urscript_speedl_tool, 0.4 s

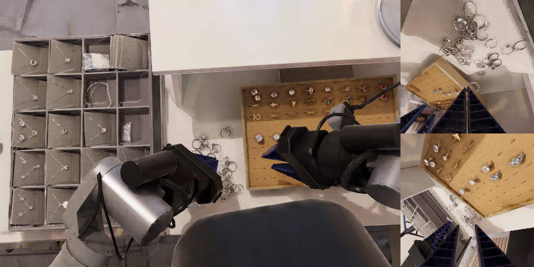R 125 997 180, -50 84 21, 63 52 -57, 27. L 23 1029 182, 42 86 29, -75 15 65, 4. Camera 1113, 0 97 22, 100 0 0

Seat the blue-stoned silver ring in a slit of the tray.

speedl(in_tool([-0.046, -0.026, 0.025, 0.37, -0.17, 0.59]), a=5) # right
rq_move(187) # right
speedl(in_tool([-0.025, -0.029, -0.005, 0.14, -0.33, -0.63]), a=5) # left
rq_move(255) # left
